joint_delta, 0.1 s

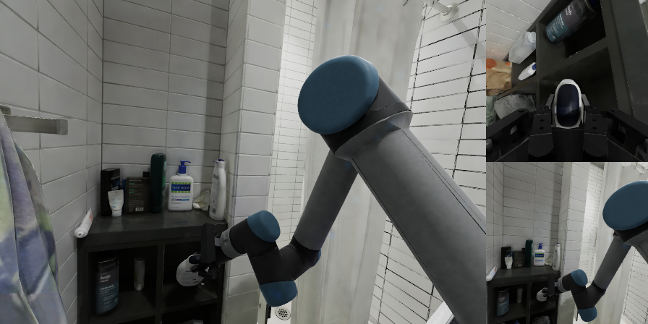R joints -167 -52 125 -213 -79 -69, 570 316 206, 69 35 -63, 72 -20 67, 30. Camera 22 507 576, 85 -52 -9, -51 -86 8

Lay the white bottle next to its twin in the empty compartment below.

R506582488373481460470
